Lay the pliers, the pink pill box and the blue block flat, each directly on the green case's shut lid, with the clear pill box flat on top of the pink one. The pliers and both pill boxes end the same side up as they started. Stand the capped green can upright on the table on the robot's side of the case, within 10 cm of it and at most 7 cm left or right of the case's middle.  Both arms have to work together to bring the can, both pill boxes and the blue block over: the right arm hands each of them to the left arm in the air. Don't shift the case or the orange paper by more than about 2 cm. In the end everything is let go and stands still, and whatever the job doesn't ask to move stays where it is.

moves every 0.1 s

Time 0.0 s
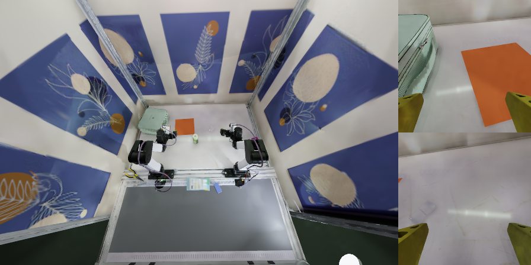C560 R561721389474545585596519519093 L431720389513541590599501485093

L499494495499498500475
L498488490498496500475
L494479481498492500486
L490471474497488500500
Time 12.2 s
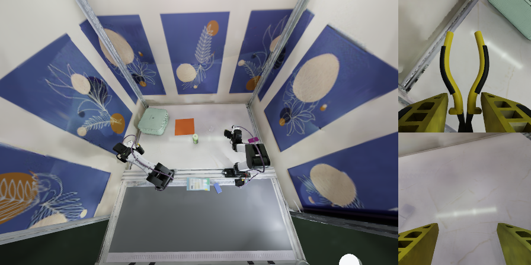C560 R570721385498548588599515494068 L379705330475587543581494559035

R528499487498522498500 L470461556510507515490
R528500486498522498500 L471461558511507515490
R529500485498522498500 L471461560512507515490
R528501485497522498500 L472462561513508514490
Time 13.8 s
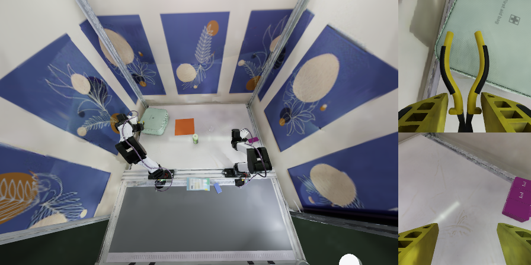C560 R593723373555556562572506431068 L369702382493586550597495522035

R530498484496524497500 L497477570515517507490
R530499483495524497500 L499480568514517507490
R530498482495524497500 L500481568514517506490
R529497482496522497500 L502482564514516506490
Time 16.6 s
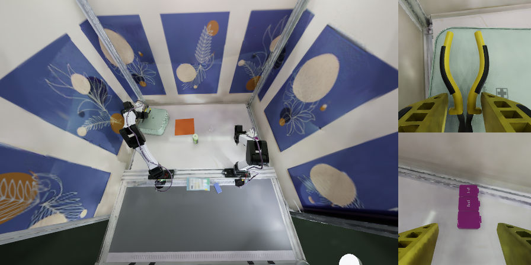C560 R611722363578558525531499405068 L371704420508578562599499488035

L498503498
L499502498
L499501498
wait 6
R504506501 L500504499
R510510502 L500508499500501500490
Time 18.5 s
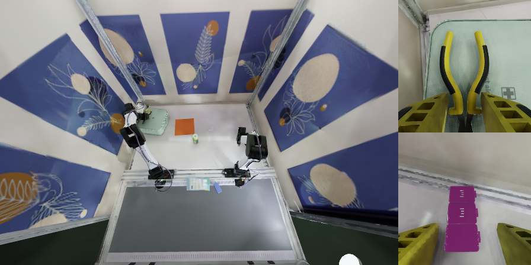C560 R619731363579558521529496404068 L371708420509579561599500486035

R502510509503498502500 L502511500
R503510508503498502500 L502511500500502498490
R502511508502498501500 L503512499500502498490
R501509507502498501500 L503511499500502498490
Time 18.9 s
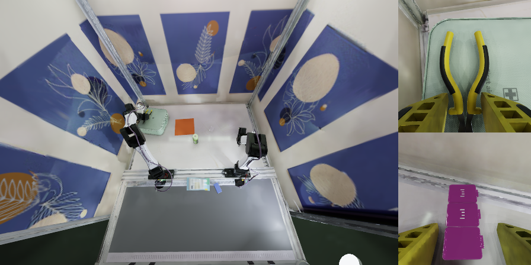C560 R620733364579558521529496404068 L371709421509578561599500485035

R500507507502498501500 L502509499
R500503507503498501500 L502507499
R500503507503498502500 L502506499
R500503505502499502500 L502506499
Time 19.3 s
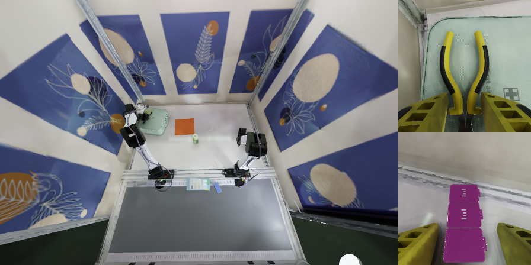C560 R620734364579557522529497404068 L371710421509578561599500485035

R499503505 L502507499
R499503504 L501506499
R499502504 L500504499
R499502503 L500502499
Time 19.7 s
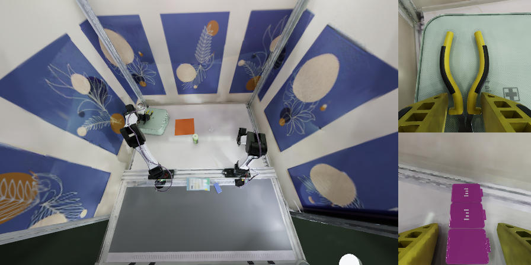C560 R620735365578558523530499405068 L372712420511578561599499484035

R499501502
hold
hold
hold
R499501501499499501460 L499500499499500500535
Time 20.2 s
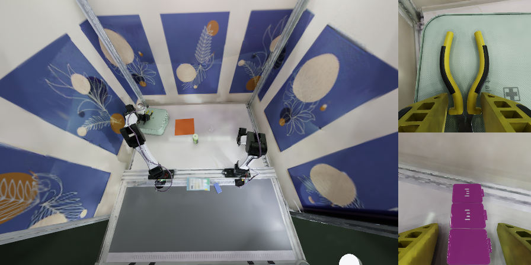C560 R620735366578558524530499405058 L372712420511578561599498484037

R499501500499499501460 L499500499499500500535
R500501499499500500460 L499500499499500500530
R500501499499500500460
R500501499499500500460
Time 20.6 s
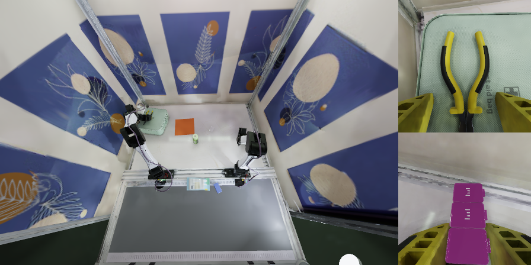C560 R620735366578558524530500405040 L372712420511578561599499484069

R500501499499500500460
hold
hold
hold
L501497497
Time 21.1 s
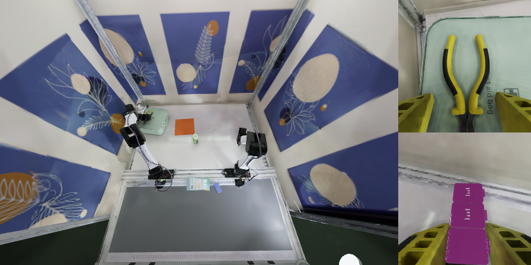C560 R620735366578558524530500405040 L372711421511578562599499483069

L501493495
R500492499499498500490 L500484494
R500484499499495500490 L500476492
R496470500500490500490 L501470489500501500500
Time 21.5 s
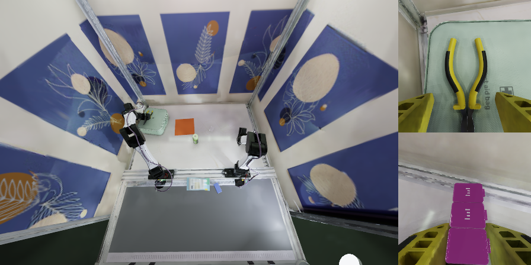C560 R620734366576559525533497406040 L371707420511578561599499483069

R492457502501485500490 L504467487
R483453504503480499490 L514468484501505499500
R475458503502476498490 L522464483502509500500
R466473501500474498490 L529464483504512500500
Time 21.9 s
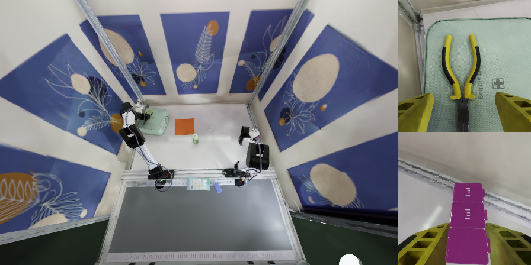C560 R615721367570559540549500413040 L373704417515580558598497480069

R459482503499472498490 L534466483506514500500
R454485506500471499490 L538473483506515500500
R454484507502471499490 L541482481505516499500
R455483507504472499490 L544486483504517499500
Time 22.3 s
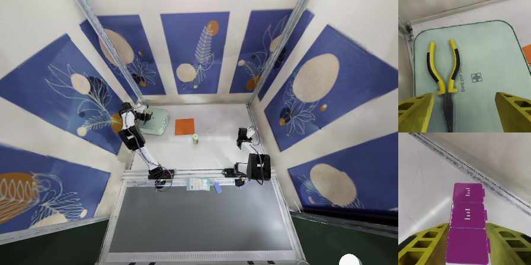C560 R604719368558561554570497429040 L379700414521578560595498470069

R454483507504472499490 L544486484504518499500
R454483507504472499490 L544484484505518499500
R453483508504471500490 L543484482505517498500
R454483507505472500490 L543484481505517498500
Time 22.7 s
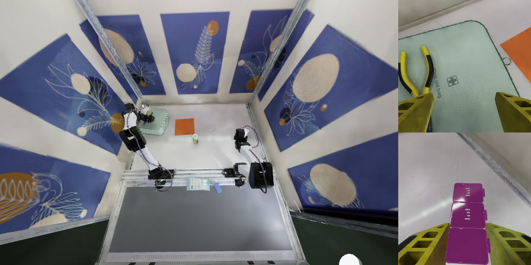C560 R590716369540562568587498451040 L389700411531576557589498455069

R453483507505471500490 L544484481505517498500
R452483507505471500490 L544485481505517498500
R451482507506471501490 L544486480504517497500
R450480508506471501490 L543486479504517497500
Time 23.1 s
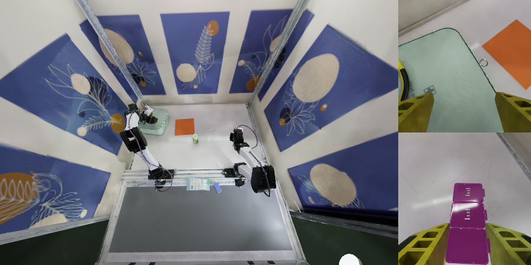C560 R575715370516564575598497481040 L400699407541574554580498441069

R450476509508471502490 L543486479504517497500
R449471511509470502490 L544487477503517497500
R449466513510470503490 L544487477503518496500
R447462515511470504490 L544487477503518496500
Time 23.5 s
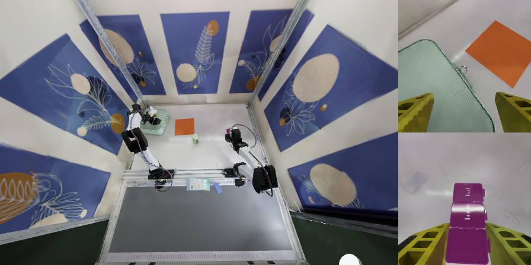C560 R562714370495566575600498508040 L409698405550572549570499429069

R446463515511470504490 L543488476503517496500
R445467513509469504490 L543488475502517496500
R445468512509469504490 L543487474502517495500
R445467511509469504490 L542487474502517495500
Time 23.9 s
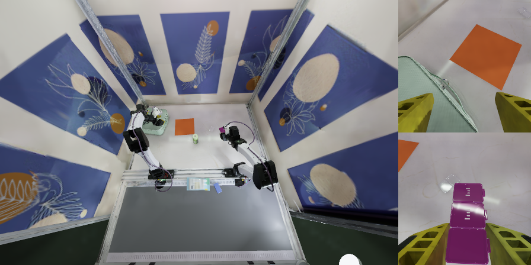C560 R549710373473566570593501536040 L419698402559570542558500419069

R444466510510469504490 L542487474502516495500
R444466509510469505490 L542487473501516495500
R445466509509469505490 L542487472501517495500
R445467508509468505490 L542487472501517495500
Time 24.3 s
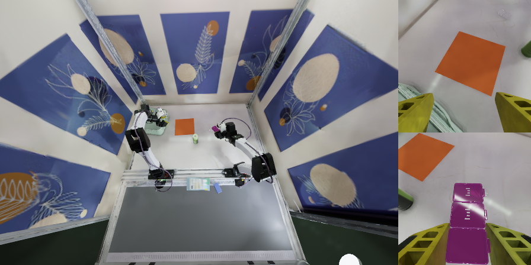C560 R535707375453566559580503560040 L429697398566568533545500411069

R444467506509468505490 L541488472500516495500
R444468504509468506490 L540488472500516494500
R445468502508468506490 L540488472500516494500
R446469502507468506490 L539488473499516494500
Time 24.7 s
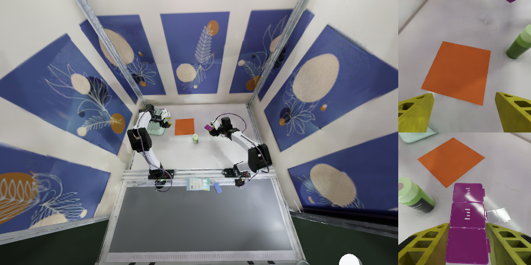C560 R523704377439565546563504578040 L438697394571566525533501405069

R446469501507468506490 L539489473499516494500
R446470499507467506490 L538489474499516494500
R446472497506467506490 L537489475499516494500
R446474495505468506490 L536490476498516494500
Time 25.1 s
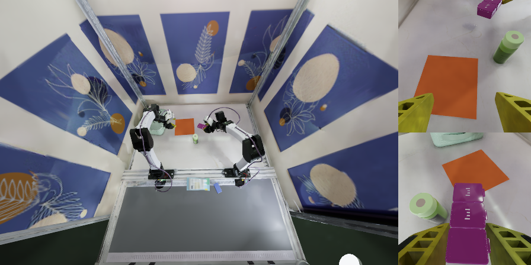C560 R507699380426563525535504594040 L449695389576564514515503401069

R446475494504470505490 L536493477496515494500
R447478492504475505490 L536496477495515494500
R448480492503479505490 L536498476494514495500
R464484490503486505490 L536499477494512495500
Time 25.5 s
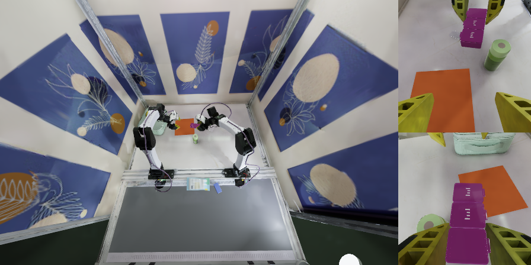C560 R492697381422562509513503599040 L459695386579562503501503400069

R478485492502491505490 L536499479494510495500
R490486493502495505490 L537498482494506496500
R491485496503496505490 L536498486495503497500
R491484497503496506490 L533498489495501497500
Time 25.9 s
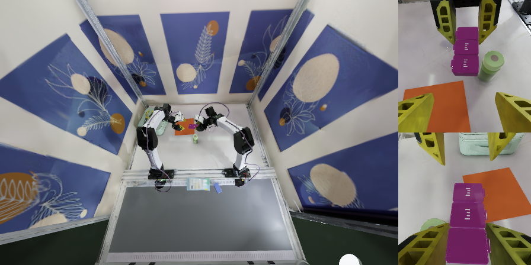C560 R490697380422562505510504599040 L470695383579561495492503400069

R491484497503496506490 L525498491495499497500
R491485498503497505490 L520498491495498497500
R492486499504498504490 L517497491495498498500
R494489500504499503490 L516496490496498498500
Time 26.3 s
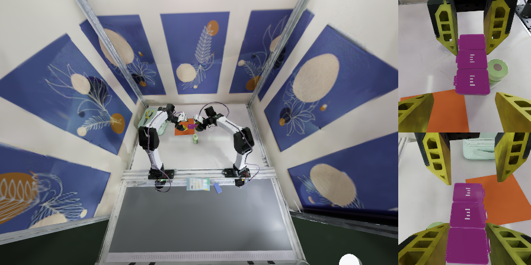C560 R489696379420560503508504600040 L475696383580560495493502400069

R497491502503499503490 L516495490496499498500
R499492503503500502490 L514495490497499498500
R500493503 L513494490497499498500
R501494503 L513494489497499498500
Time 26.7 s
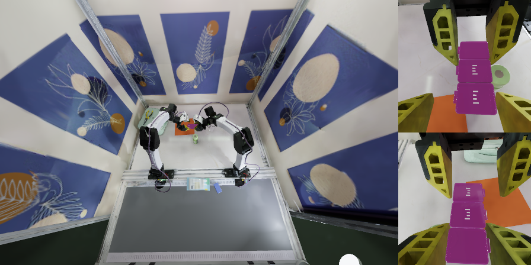C560 R488695379419559503506503600040 L479696383580560494493500400069

R501495502 L511494489497499499500
R501496502 L508494489497499499500
R502497501 L505494489
R502497501 L503494490
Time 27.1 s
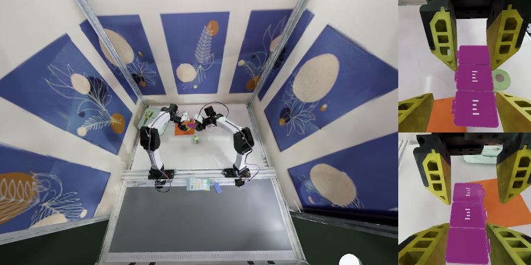C560 R488694379419559504506502600040 L480696383580560494493499400069

R501497500 L503494489
R501497500 L503494489
R501498500 L503493490
L502491494
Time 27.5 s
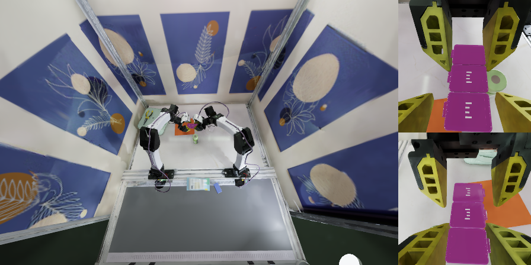C560 R488694379419558504506502600040 L481696380580560493494497400069

L501493497
L500497499
hold
hold
hold
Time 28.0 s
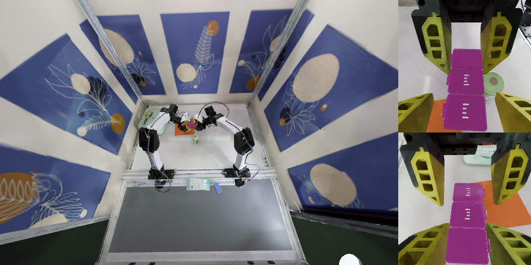C560 R488693379419558504506502600040 L481694380580559494494498400069

L500501500500500499460
L500501500500500500460
L500501500500500500460
L500501500500500500460
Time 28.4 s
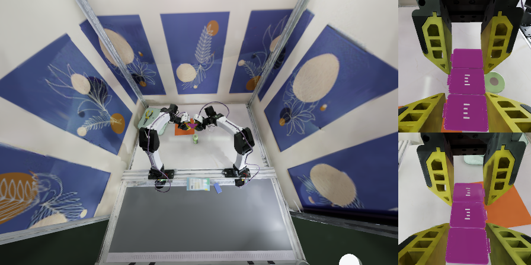C560 R488693379419558504506502600040 L481694380581559494494499400041

L500501500499500500460
L500501499499500500460
L500501499
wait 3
R500501501500501500523
R500501501500501500523
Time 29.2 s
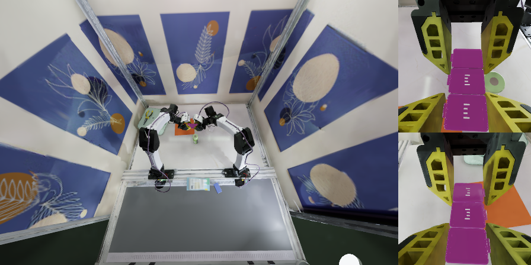C560 R488693379419558504506501600051 L481694380581559494494499400041

R500501501500501500520
hold
R501502498
R501502498
R501502498
R501502498
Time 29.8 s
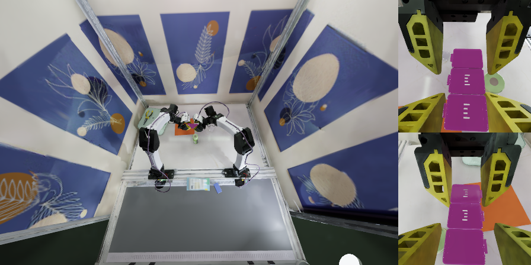C560 R487693379419558505507500600061 L481694380581559494494498400041

R509502497 L494500501
R517503497 L488500501
R529505497498503497500 L477501502
R540507500498507495500 L468501503500499500490
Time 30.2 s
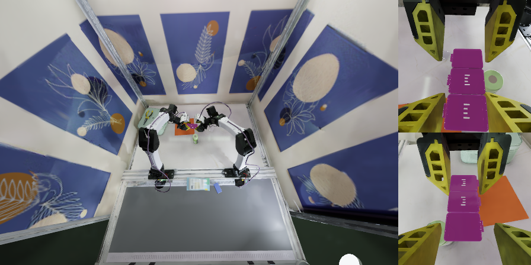C560 R492693379419558508510500599061 L478694380581559494494498400041

R540512501497512492500 L463501506500497500490
R536517501496516489500 L463501508501495500490
R528521503494520486500 L466501509500492500490
R525524506493523485500 L468502510500490500490
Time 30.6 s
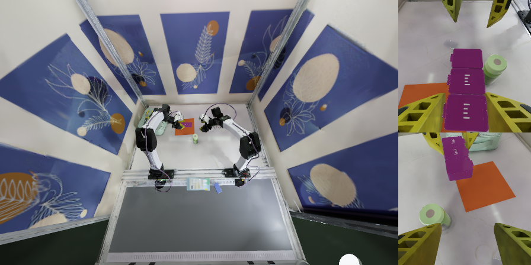C560 R502694381426564520525499597061 L467695384581559501503498400041

R522524508492525485500 L468503512500487500490
R521525508491526485500 L469499516502484501490
R518524507490526486500 L468494520504482501490
R518524506489526486500 L467491523505481501490
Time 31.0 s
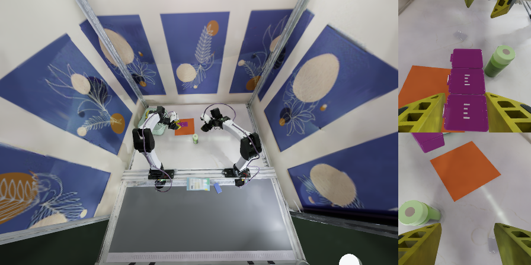C560 R507698384441573533548499588061 L458698386581558511518493402041

R520525506488527486500 L466493525505480502490
R520525506488527486500 L465496526504479502490
R518524508487527487500 L464498526504479503490
R517524510487527487500 L463497527505478504490
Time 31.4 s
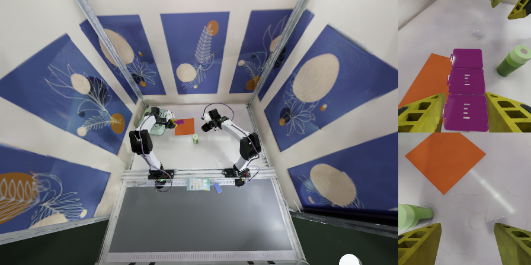C560 R511701385455580539566501576061 L450698391578557524534492406041

R517527511485527487500 L462496528505478505490
R518531508484527487500 L462495529505478505490
R519532506483527487500 L461494530505478505490
R519531504483526488500 L460495529505477505490
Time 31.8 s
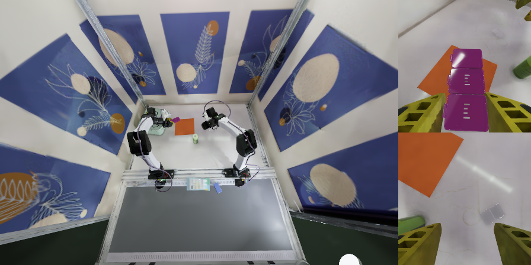C560 R515705390472588539584503554061 L440700397571559539553491416041

R519530503482526489500 L459495528505477505490
R520530502482526489500 L458493529506477505490
R521530502481526490500 L457491530506477505490
R523531501480527490500 L456491530506476506490
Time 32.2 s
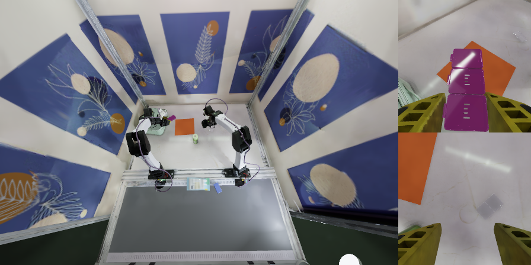C560 R516709393484593533594505533061 L430701403562560551569491428041

R523532499480527491500 L456492529506476506490
R526532499479527491500 L456493529506476506490
R528532498479527491500 L455493529506475506490
R527531498478527492500 L453494529506475506490
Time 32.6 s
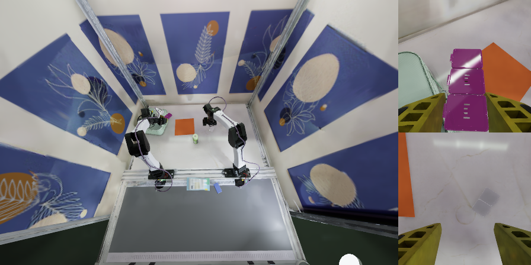C560 R519713396491597524599507511061 L422702408552560561580492440041

R526532496478526493500 L452497529505475506490
R525532494477526494500 L451500528505475506490
R520528489480519495500 L461501523504480505490
R518527487480517497500 L462505522504481505490
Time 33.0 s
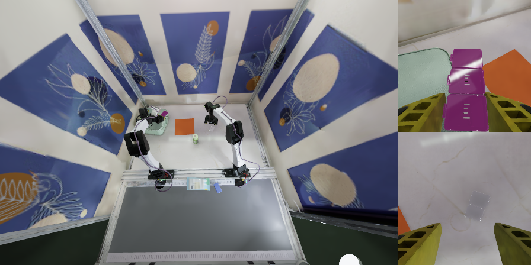C560 R525717401497599515599506484061 L413700413538560571590494457041

R515526486480516498500 L464508521503482505490
R514525488481515498500 L463510521502482505490
R512525487483511498500 L467508518503485505490
R512525484483510497500 L469505517503486505490
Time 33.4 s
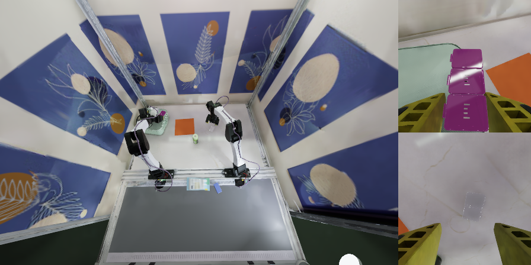C560 R527719402496600508595506471061 L408703416530561573594493467041

R510523485484509498500 L470502516504487506490
R510523487484508498500 L471503516504487506490
R511524487484508498500 L471503516504488506490
R511524486484508498500 L471503515503488505490
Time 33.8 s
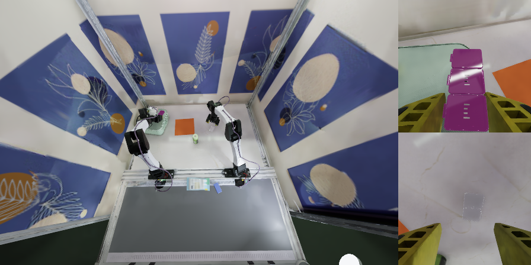C560 R528720402494600505593507464061 L405704417525561575596494473041

R510523486484507498500 L471504515503488505490
R509522485485507498500 L471502515504488505490
R508521485486505498500 L474499515504490506490
R508521484486503497500 L477497514505492506490
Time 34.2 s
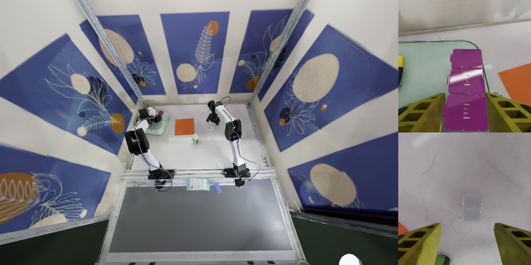C560 R529720403493600503591508459061 L403706418522562575597493477041

R508521484487502497500 L479497513505493506490
R508521484487501496500 L480496513505493506490
R508521484487501496500 L480497512505493506490
R507518485489501496500 L480497512504493506490
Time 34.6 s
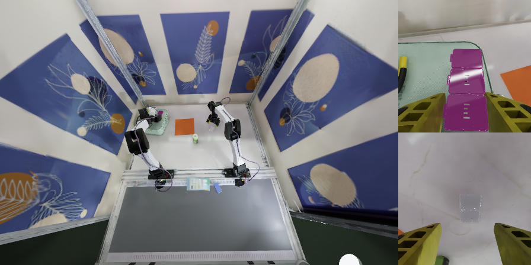C560 R529724402494600497590504457061 L402706419520562576598494479041

R506512488491500497500 L482497510504494505490
R504503491495500499500 L487496508503496504490
R502499495 L493493506503498503490
R501499498 L497493505
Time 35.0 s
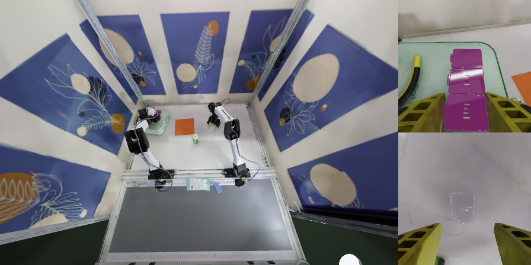C560 R530726399496600492590500457061 L398707420514561578599498484041

L500493504
L501495502
L502498501
L502501499
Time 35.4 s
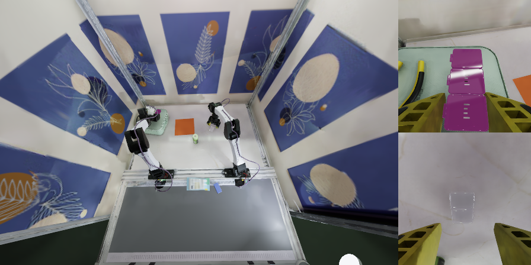C560 R531726399496600491590500456061 L397705421513560579599499484041

L502501499
L502501499
L502501499
L502501499
L502501499
L502501499
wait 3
R499498501
R500498501
R499498501
R499503503 L501503499
R498507506 L501506500
R498514509 L500510500
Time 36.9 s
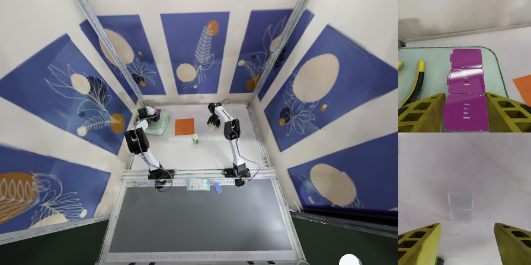C560 R531726399496599491590500456061 L397705421513560579599499484041

R498520511 L500513500
R498524512 L500514501
R498524510 L501512501
R499525508 L501511500
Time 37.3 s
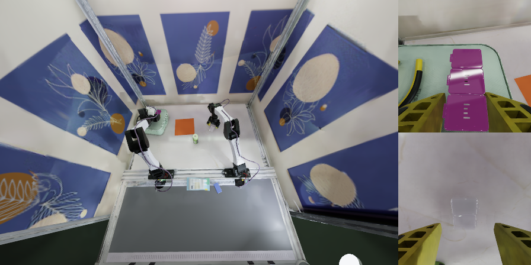C560 R530729400496600492590500456061 L397707422513560579599499484041

R499523508 L501511499
R500523508 L501512499
R500525506 L501514498500499499490
R501526505 L501514499
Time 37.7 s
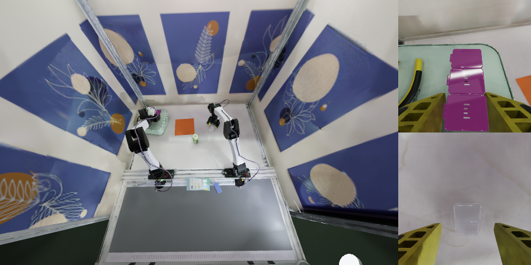C560 R530731402495600493590502456061 L397708422513560579599499484041

R501527504 L501514499
R501525504 L500512499
R501522503 L500510498
R501519502 L500509498
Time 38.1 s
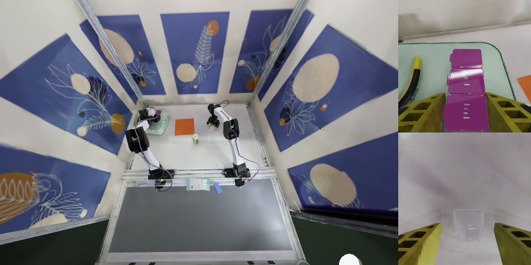C560 R530733402495600493590502456061 L397709422513560579599500484041

R501518502 L500509498
R501518501 L500509498
R501517501 L500509498
R501515501 L500508498
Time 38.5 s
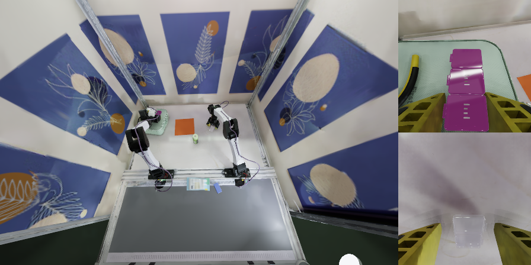C560 R530735403495600492590501456061 L397710422513560579599499484041

R501509501 L499505499
R501506501
R501506501
R501506501
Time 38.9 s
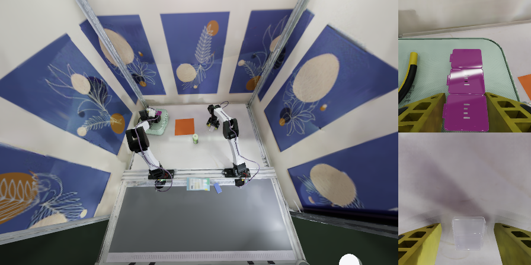C560 R530736403495600492590501456061 L397711422513560579599499485041

R501506501
R501506501
R501506501
R501506501
R501506501
R501506501
R501506501
R501506501499500499460 L500500500500500500529
R501506501499500499460 L500500500500500500529
